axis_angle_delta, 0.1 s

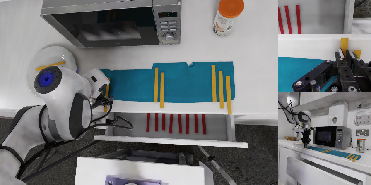R 395 85 21, 0 -1 -100, 0 100 -1, 11. Camera 293 -198 714, 20 21 -96, 5 -98 -20

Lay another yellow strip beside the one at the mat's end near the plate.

position: 0.2 0.3 0.0; rotation: 0.73 0.10 0.67 0.6; gripper: 0.0
